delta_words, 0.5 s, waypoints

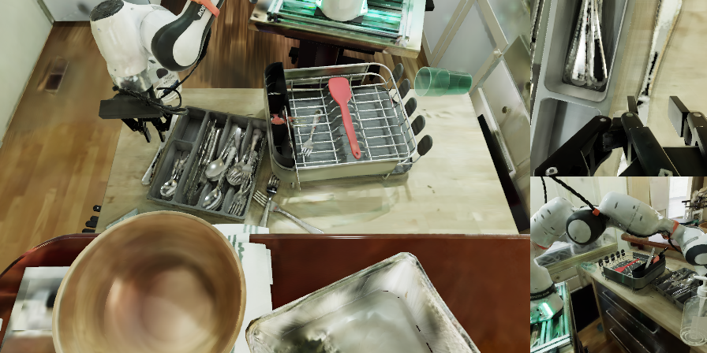R -303 761 528, 2 98 -21, -100 2 -1, 32. Camera 818, -1 88 47, 100 1 0

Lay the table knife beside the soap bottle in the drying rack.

R left 5 down 47 near 10 tipnear 1 cw 4 tipright 3 open 1
